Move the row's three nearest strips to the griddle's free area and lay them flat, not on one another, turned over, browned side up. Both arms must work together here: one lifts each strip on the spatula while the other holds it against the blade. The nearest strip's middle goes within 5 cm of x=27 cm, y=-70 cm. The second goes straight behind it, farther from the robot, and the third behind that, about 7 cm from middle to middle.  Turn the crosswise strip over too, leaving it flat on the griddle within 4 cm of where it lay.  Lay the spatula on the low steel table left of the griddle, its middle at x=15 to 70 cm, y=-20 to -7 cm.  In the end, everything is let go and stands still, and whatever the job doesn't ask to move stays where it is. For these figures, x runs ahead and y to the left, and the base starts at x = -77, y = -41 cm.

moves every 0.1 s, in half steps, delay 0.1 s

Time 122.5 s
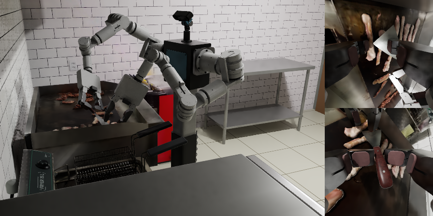C520 R398661662518566427434453441000e433541780 L428668649447584491417446485071e532628617 E500539

R509540518504512466500 Le498512511
R509528511501508477500 Le498514513
R517514507501504488500
R522502503
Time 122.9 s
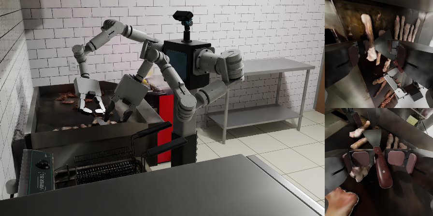C520 R400669666526563427421471446000e425548781 L428668649447584491417446485071e532630618 E500539

R525496503 L499498497
R525496503 L501498498
R522496503 L500494500
R525498503 L500490500
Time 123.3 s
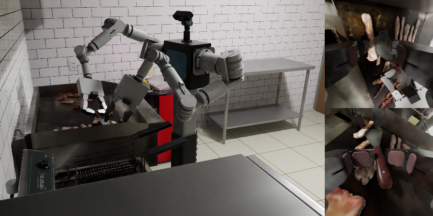C520 R404669667526563427421471447000e426546781 L429668649448585491417447485071e532629618 E500539

R514494500501500496500 L498486499
R506490499500500490500 L497484498
R500480500500500490500 L496476499e489492509
R497472501500502490500 L496470499e486486510
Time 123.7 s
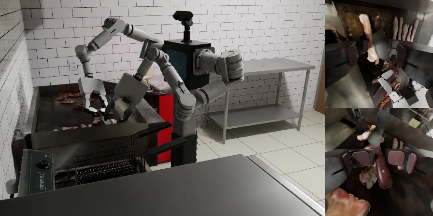C520 R408667667529562427420474446000e427546781 L428665649448585491417447485071e531628618 E500539

R499486502 L496480502
R498494499 L497494501
L500500500
hold
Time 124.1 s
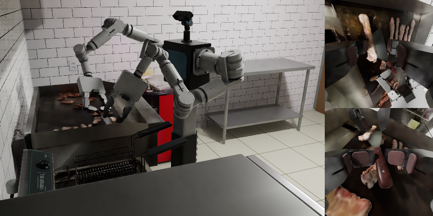C520 R407665667531561427419477446000e425547782 L427661649447584491417446485071e529626619 E500539

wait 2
R493500503502496494500 L495494504501498498500
R487500505502494489500 L490490510503494499500
R478500519498498492500 L483486522502494501500
R477500530495500494500 L480488530499496502500
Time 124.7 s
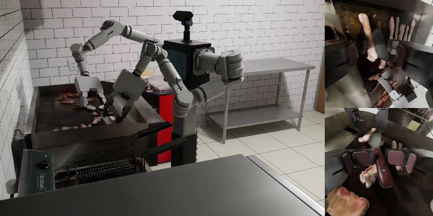C520 R406663668536559428419481444000e422550782 L426660650448585491417447482071e527625621 E500539

R472494541498504496500 L474488538498504503500
R470492550501506498500 L468488546499510504500
R468492561500508500500 L463488554500514507500
R461492568500510500500 L459490559498516506500e491478503
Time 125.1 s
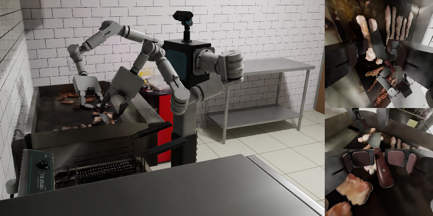C520 R401663677535558426417482447000e418549788 L420658659445583492418445486071e524622626 E500539

R455490576501512498500 L455492569498518506500e489472502
R451488585503512499500 L447490573499520509500
R449490591503512499500 L444492581499522509500
R448492593501512498500 L444494585499522509500e488478511
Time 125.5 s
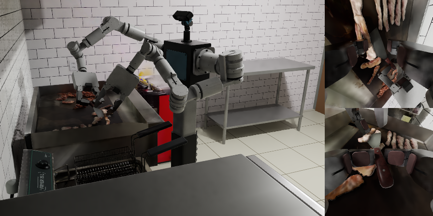C520 R391661694529558424413483453000e416543799 L410656674440580500420440498071e521618628 E500539

R447494595501514498500 L444496588502522508500e490472508
R446496596502514501500 L444496585500522510500
R449498596502514501500 L444496585500520510500
R450498594501514498500 L444500585502520508500e485478521
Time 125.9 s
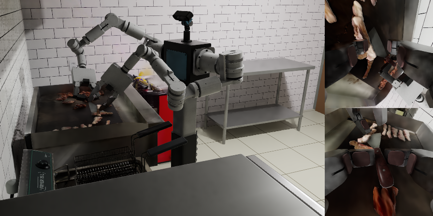C520 R380660714522559423409484462000e414539812 L397654693435575511426434511071e519614631 E500539

R447500595501512498500 L443502587502518508500e485470521
R447502595500512500500 L443500580502514508500
R453502586499512502500 L451502575503512507500
R457502580501512503500 L455504573501510506500
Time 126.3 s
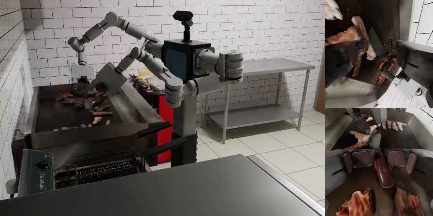C520 R370660734515560421406484470000e411538824 L385654712432570521432429519071e515610638 E500539

R461502570502510501500e496502534 L459506567501508506500e486470531
R466502564500508500500e494506527 L463506562501508506500e489464524
R469506556501506503500 L466506542499506504500
R473506547 L473508542501504503500
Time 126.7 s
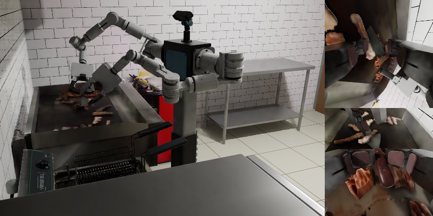C520 R363661750509560421404484476000e411538832 L376655726431567526436426522071e512606646 E500539

R479506534501504503500 L479508534
R484508528 L483508525501502503500e494472513
R493502514 L491504513e497476501
R497502505 L497502498
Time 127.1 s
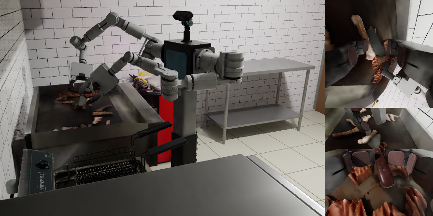C520 R359662756507561421404482478000e410540836 L372657733430566528438425523071e511604650 E500539

hold
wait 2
R499508502494502498500 L522504489
R501516503485506497500 L544506474500498500500
R503514502492504504500 L537532474
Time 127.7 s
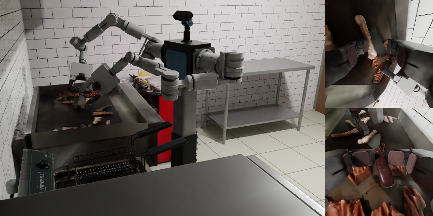C520 R358662756506557418404481480000e409540837 L374657731430565528439424523071e511603647 E500539

R504506498503502509500 L524556483e512516462
R506496492506500516500 L512546489e507500476
R507492493508500520500 L502522489
R512482494510500524500 L500508500
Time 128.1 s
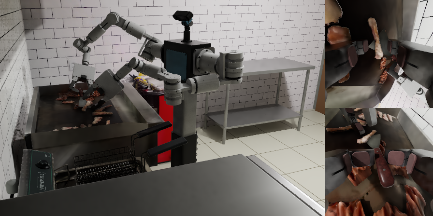C520 R359664756500559419406473481000e412537839 L379665728430566527438425523071e514606640 E500539

R515474493510498528500
R516472494510498528500
R517472492511500527500 Le498480496
R511482495504500515500 Le498480496
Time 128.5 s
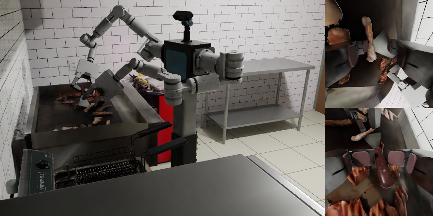C520 R361660755487564424413456478000e423525839 L379665728430566527438425522070e514606639 E500539

R500500500500500500500 L500500500
R500500500500500500500 L500500500500500500500
R504496498 L504500505
R502496497
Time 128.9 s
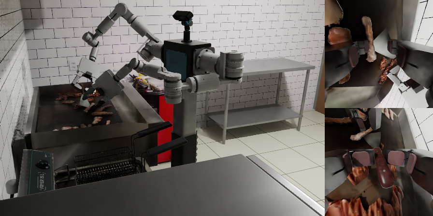C520 R362659754485564425415453477000e427522839 L379665728430566527438425522070e514604639 E500539

hold
hold
R495496504504504501500 L499500502
R488492506509508501500 L496496502
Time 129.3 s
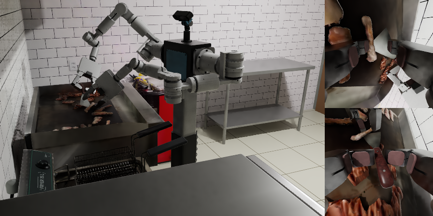C520 R362658754485565425415453477000e428521838 L379666728430566527438425522070e514604639 E500539

R492492504506504502500 L497498501
hold
hold
hold
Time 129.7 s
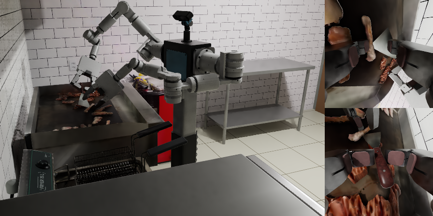C520 R361657755482567428415453477000e431519835 L379665728430566528438425522071e514604639 E500539

hold
R492496502499500494500 L497498505
R482492505497502491500 L495496511496500502500
R486490503497500493500 L497498508
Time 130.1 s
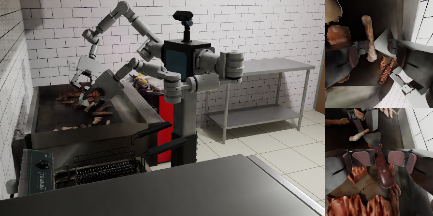C520 R360655755484566427414455478000e430519835 L379665729430566527438425522071e514603640 E500539

R500490500497500493500 L502500504
R508494496497500491500 L504500501e501484491
R511498495497500491500 L506500499e502480489
R504504498496500492500 L505498496
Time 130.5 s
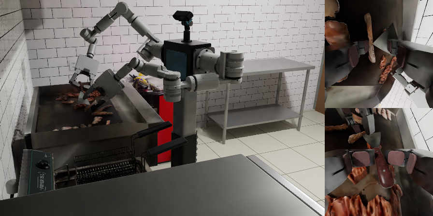C520 R360654755488566426411460479000e428521835 L380665731430566527438425523071e513602641 E500539

R499508502496500492500 L506500499
R503508499497500493500 L507500500
R509506497499500494500 L507500497
R511504495 L505500496
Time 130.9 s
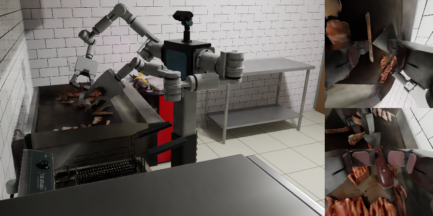C520 R361655754491565424409464480000e425523836 L381665731430566527439425523071e513600639 E500539

R511504495498500496500 L505500496e502484489
R513502495 L507500497e502484489
R512500496 L508500496
R511498495 L512498496
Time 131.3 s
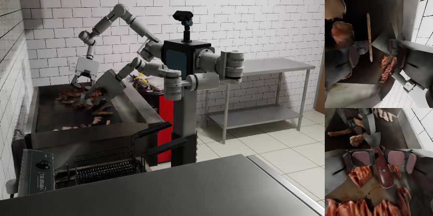C520 R363656754493564424408467481000e425524835 L382665730430566527438425523071e514599638 E500539

R508498496 L515498493
R504498498 L516496491
R500496500 L517494492
R494492501 L517488492
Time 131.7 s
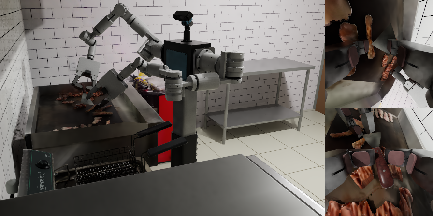C520 R365656753493564424408467481000e425523836 L386665729430566527438425523071e515599635 E500539

R491490503 L517482492
R488488504 L512474494
R487488505 L508470496
R484486506 L507466497
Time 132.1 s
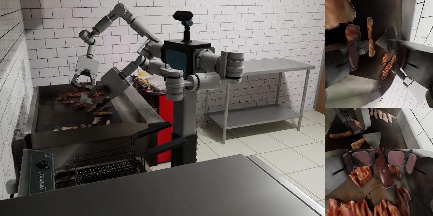C520 R363654754493564424408467481000e425523836 L389660727430566527438425523071e516597632 E500539

R483488508 L507466497
R489494505 L504480498
R497498501 L500492500
hold
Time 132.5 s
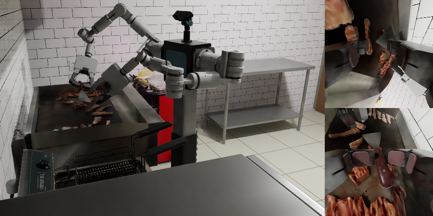C520 R360652755493564424408466481000e425523836 L390655727430566527438425523071e516594632 E500539

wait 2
R470494508 L483506508500498500500
R440486517 L465514515502494501500
R435488521 L456524521502492501500
R443490519 L454532524501492498500
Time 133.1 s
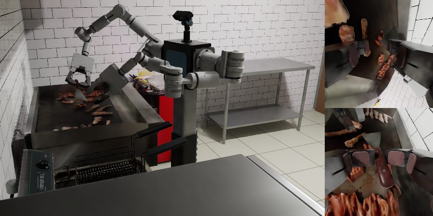C520 R352649757493564423408466481000e422526836 L385657728428565525438424521071e514594636 E500539

R469494510 L468530519
R491500503 L479528512500496500500
L489520505
L499514502
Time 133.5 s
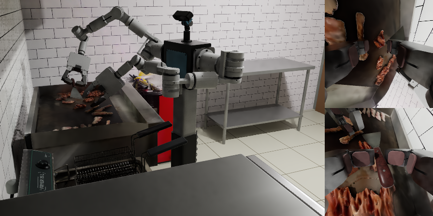C520 R347648759492564423408466481000e419529836 L379662731428565522437424518071e512597644 E500539

L500508500
L500506500
L503504495500502500500
L507502490
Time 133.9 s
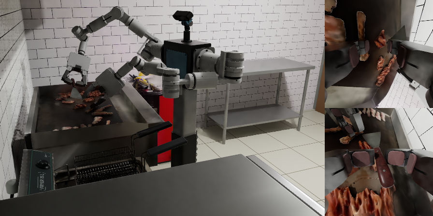C520 R347648759492564423408466481000e419529836 L378664732428565523437424518070e512598644 E500539

L510502482500504500500
L511502481500506500500
L508502481
L507500486500502500500
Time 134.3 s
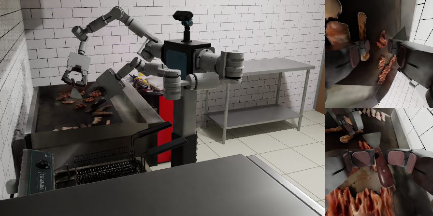C520 R347648759492564423408466481000e419529836 L380664729428565525438424520070e513598639 E500539

L505494493
L501488496
R506498477501494498500 L506480480499492497500
R509498455501490498500 L515474464499482494500
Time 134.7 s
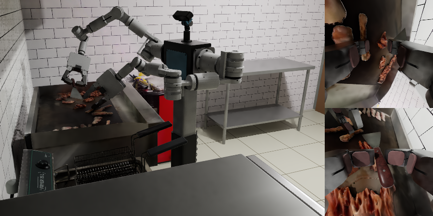C520 R347648758493564424408467480000e419529835 L381663727429566525437425520071e514598637 E500539

R521500427500488500500 L527476446499480494500
R535502410500488500500 L537482428499482494500
R545504395501488498500 L544488411501482496500e519522450
R548504387501490498500 L548490402499482497500e526536445
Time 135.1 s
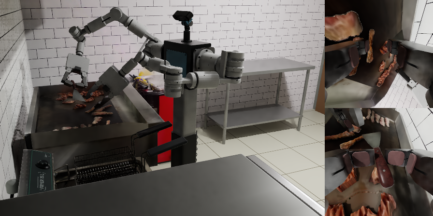C520 R352648743500564423410467473000e419530826 L388659714429569514432427512071e515594633 E500539

R553504384500490500500 L553500405501484496500
R555506385500490500500 L552498402501486496500
R553508386501490498500 L551500401501486496500e532544449
R555508385501490498500 L552502400501484496500e532562457
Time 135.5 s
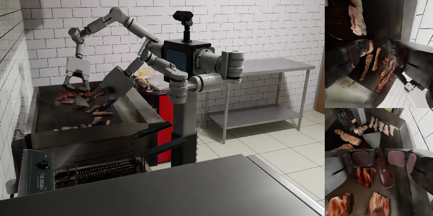C520 R363649718505564424411468467000e422531812 L399657693430571505429429504071e522599621 E500539

R553510384501490498500 L554510406502484497500
R553512384501490498500 L553510405501486496500
R553514386500488500500 L549512403499484494500e534548468
R551516390500488500500 L548512405501482496500e531562480
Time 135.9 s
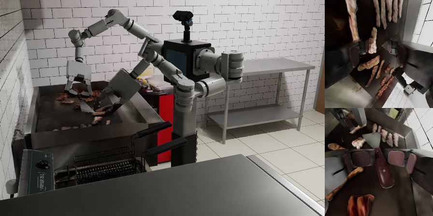C520 R373651694511565425414469460000e425535798 L410659671432573497427432495071e529607612 E500539

R543518401501490498500 L546520422503482495500
R538520412501490498500 L537520428501482496500
R525522435500488500500 L525520449499484494500e503544514
R513524456500488500500 L517522468501484496500e489552534
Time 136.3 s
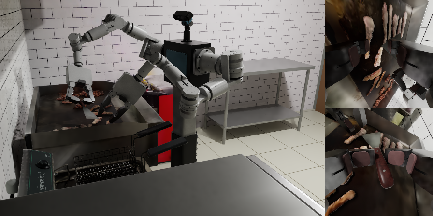C520 R381654673518565426417469453000e425542786 L419662654435575488426434485071e534615608 E500539

R505516479 L509518494502490497500
R502508497 L503506499
hold
hold
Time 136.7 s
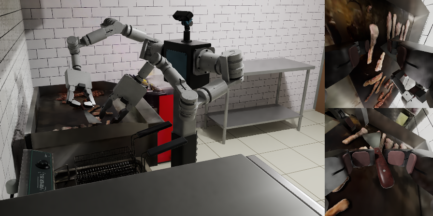C520 R382658670521565427419470450000e423548783 L421665652438577485426436481071e533621612 E500539

hold
R505510493503502499500 L496496492
R509520487507504500500 L494492488
R511524491 L494498491e501536520
R509524497 L495508497e500554529
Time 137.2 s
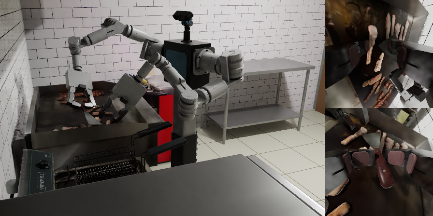C520 R384660668520567428418471451000e425549781 L420664650437576484426436481071e533621612 E500539

R504522501 L497516505
R503518502 L496510502
R504512501 L497506501e502538526
R503508499 L498506499e502546533
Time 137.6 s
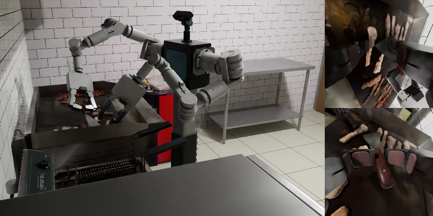C520 R384663668520567428418471450000e425549780 L419665649438577484426436481071e532628616 E500539

R507514505500502493500 L501508506
R512518508501506484500
R513526509501508477500 Le502524518
R515530510498506474500 Le500528524
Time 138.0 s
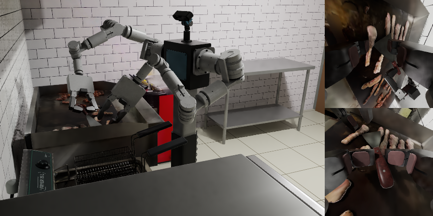C520 R386666669523566428414478453000e423552780 L418666650437576484426436481071e532633620 E500539

R516522509500504483500 L501504506
R519510504501500491500
R526502501
R528500502 Le501522520
